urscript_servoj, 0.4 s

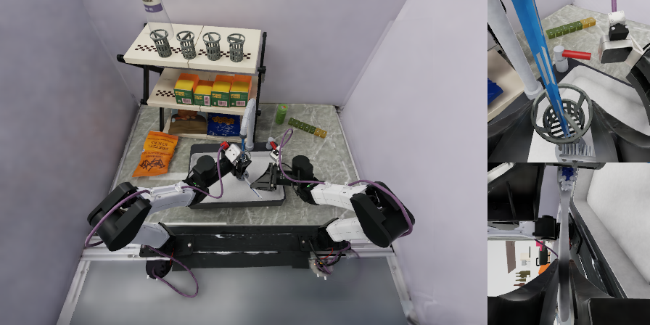R joints 28 80 21 41 -48 65, 195 -31 141, 20 96 -19, 20 -23 -95, 12. L joints -44 82 31 49 8 6, 296 3 185, 63 -78 -2, -78 -62 -9, 58. Camera -131 33 864, 51 -3 -86, -3 -100 2
servoj([0.4956, 1.3943, 0.3728, 0.7206, -0.8311, 1.1289]) # right
rq_move(218) # right
servoj([-0.7675, 1.4344, 0.5387, 0.8605, 0.1453, 0.1039]) # left
rq_move(85) # left

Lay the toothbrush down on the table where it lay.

servoj([0.5302, 1.4745, 0.4386, 0.7385, -0.8245, 1.1305]) # right
rq_move(255) # right
rq_move(124) # left
